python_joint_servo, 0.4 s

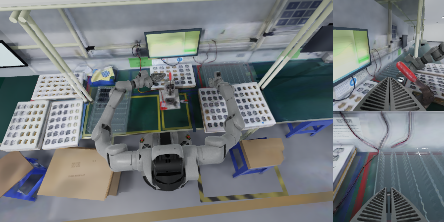R joints -45 -47 -32 -63 55 -40 0, 764 -453 47, 75 -1 -67, -1 -100 0, 7. L joints 49 39 31 -89 -42 20 -44, 657 -27 281, 40 -90 -18, -92 -40 -1, 0. Camera -167 9 1290, 46 -3 -89, -8 -100 -1
right.servo_j([-0.794, -0.827, -0.560, -1.105, 0.959, -0.689, 0.007])
right.gripper.move(0.007)
left.servo_j([0.848, 0.688, 0.546, -1.555, -0.730, 0.350, -0.776])
left.gripper.move(0.000)

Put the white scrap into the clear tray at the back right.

right.servo_j([-0.793, -0.822, -0.568, -1.098, 0.949, -0.687, 0.015])
right.gripper.move(0.005)
left.servo_j([0.861, 0.699, 0.540, -1.566, -0.740, 0.347, -0.758])
